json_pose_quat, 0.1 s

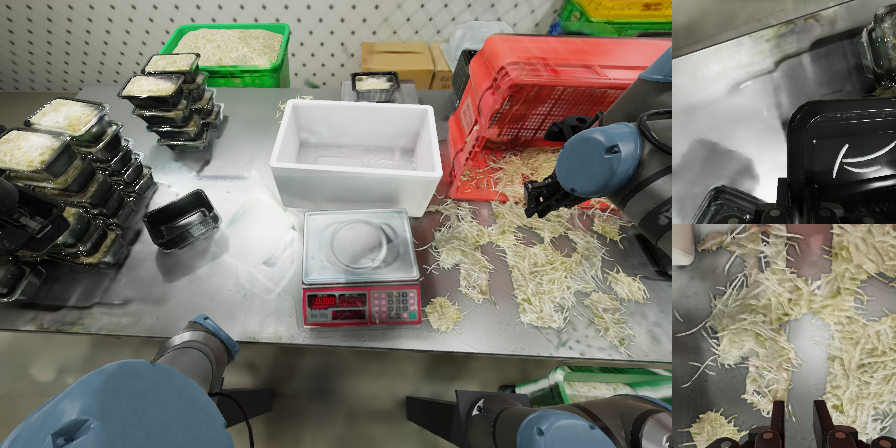R 420 -420 254, 0 0 -100, 0 -100 0, 22. L 311 594 297, 8 28 -96, 33 90 29, 11. Camera 78 -9 742, 52 4 -86, 5 -100 -2
{"right": {"position": [0.420, -0.420, 0.254], "rotation": [0.002, 1.000, -0.001, 0.000], "gripper": 0.022}, "left": {"position": [0.311, 0.594, 0.297], "rotation": [0.016, 0.170, 0.974, 0.146], "gripper": 0.011}}

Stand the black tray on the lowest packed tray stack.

{"left": {"position": [0.344, 0.628, 0.277], "rotation": [0.019, 0.109, 0.982, 0.154], "gripper": 0.000}}
